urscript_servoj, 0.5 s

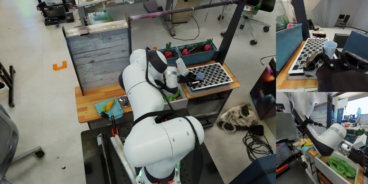R joints 8 83 -40 -81 -61 140 -36, 563 -453 96, -3 -96 -28, -100 1 7, 43. Camera -274 148 1166, 60 -14 -79, -22 -98 0
servoj([0.1378, 1.4555, -0.6912, -1.4156, -1.0563, 2.4415, -0.6307])
rq_move(125)

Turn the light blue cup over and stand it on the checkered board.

servoj([0.1225, 1.5179, -0.6816, -1.3480, -1.0709, 2.4058, -0.5842])
rq_move(246)
